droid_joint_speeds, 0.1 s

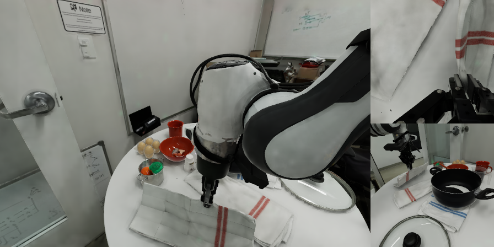R joints 11 46 4 -102 -7 149 1, 623 174 111, 0 0 -100, -32 95 0, 9. Camera 515 431 480, 51 -72 -46, -81 -58 1

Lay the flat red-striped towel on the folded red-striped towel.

[0.02, 0.00, -0.02, 0.00, 0.02, 0.00, -0.02, 1.00]
